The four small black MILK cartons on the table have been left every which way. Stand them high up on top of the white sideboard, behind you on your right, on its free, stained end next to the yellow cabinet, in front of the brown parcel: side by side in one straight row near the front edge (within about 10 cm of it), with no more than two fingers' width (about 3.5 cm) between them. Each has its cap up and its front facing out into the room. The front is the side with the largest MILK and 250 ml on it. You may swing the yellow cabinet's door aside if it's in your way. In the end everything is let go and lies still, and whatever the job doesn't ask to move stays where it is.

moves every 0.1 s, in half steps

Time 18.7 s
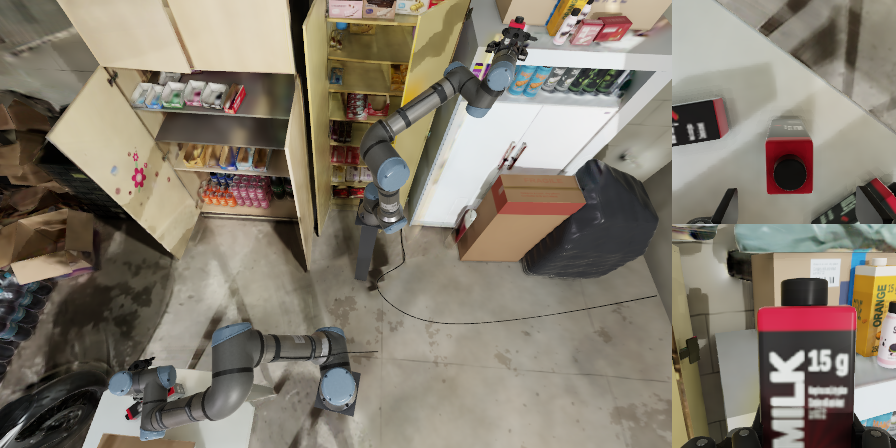C560 R665684550541521589591500458051 L324887276500600500586499551079

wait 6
R501504513502498499490 L500504500
R502508528 L498508501
R505516557508486498490 L498520501
R507524583514476498490 L496530502
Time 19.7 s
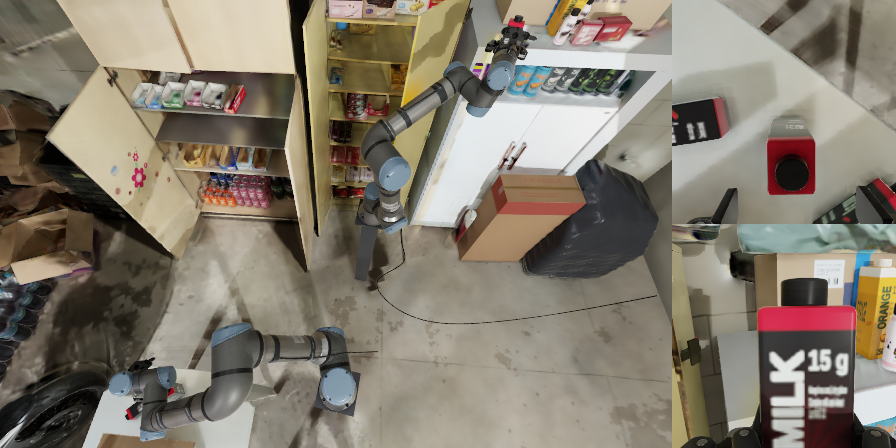C560 R665684554539519590592500460051 L324888275501600500586499551079

R509530615524458495490 L496544502
R509536637534444493490 L496556502500504500500
R508540655532444492490 L496566502
R509542661530450493490 L498572501
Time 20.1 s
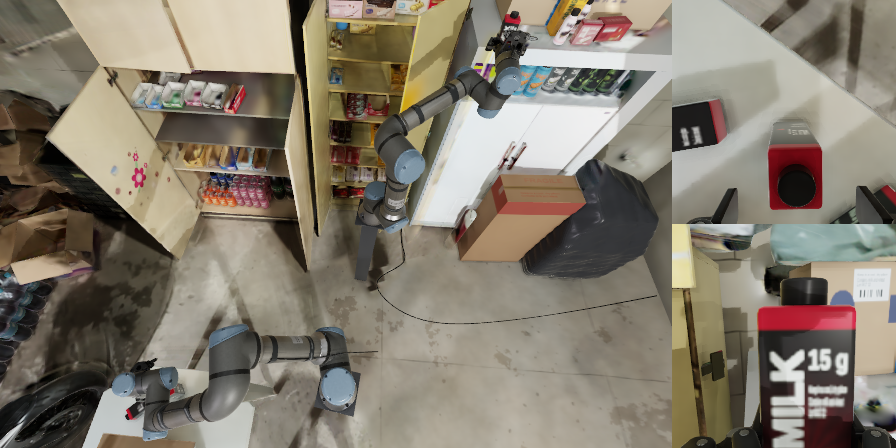C560 R667688569521508597598501479051 L323894275500600500586500551079

R508540664520464495490 L501572502
R509538666512478497490 L501570502
R510536654506488499490 L503560503
R509532643504494498490 L503552503
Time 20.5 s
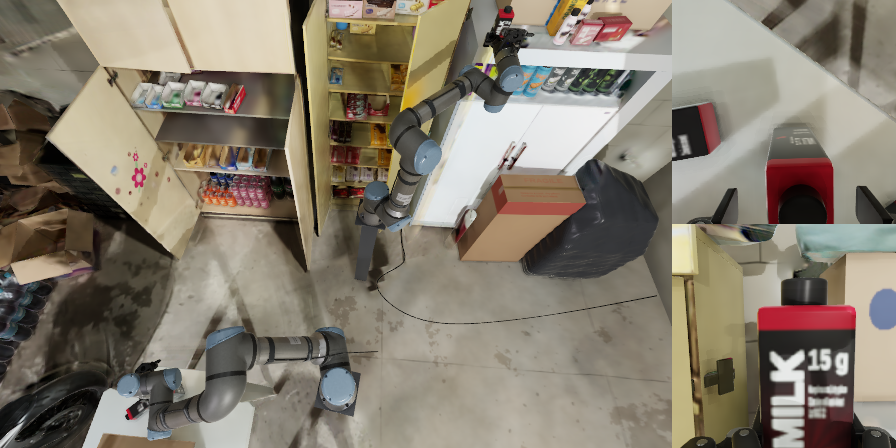C560 R668692589510501600600501490051 L323902275500600500587500550079

R507532616 L503542503
R506532590 L501532502
R504530560 L501524502
R503528536 L501518502
